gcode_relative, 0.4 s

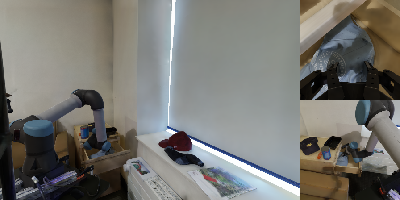R 653 190 -117, 49 13 -86, 26 -97 0, 45. Camera -388 -806 554, 89 44 -12, 45 -89 2

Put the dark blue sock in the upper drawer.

G91 G1 X-19.7 Y-20.2 Z61.5 A0.0 B0.0 C0.0 S44.7
